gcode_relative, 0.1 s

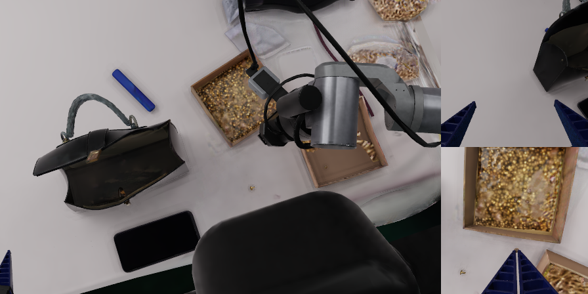R 311 -149 64, 22 21 -95, 42 -90 -10, 5. L 240 408 198, 74 -33 -59, -40 -92 2, 103. Camera 140 18 1096, 15 -5 -99, -32 -95 0

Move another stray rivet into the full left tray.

T1 G91 G1 X12.4 Y11.8 Z3.1 A2.1 B-0.7 C-1.9 S0.0
